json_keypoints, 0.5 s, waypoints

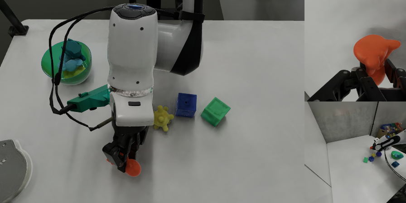R 824 -101 63, 55 -11 -83, -66 55 -51, 36. Camera 911 -43 556, -46 1 -89, 2 100 0
{"arm": {"points": [758.4, -88.1, 162.9, 842.9, -116.5, 77.7, 805.8, -85.6, 49.1]}}

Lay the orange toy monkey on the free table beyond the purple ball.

{"arm": {"points": [766.8, -90.3, 137.0, 843.5, -110.1, 46.3, 830.8, -99.2, 35.4]}}
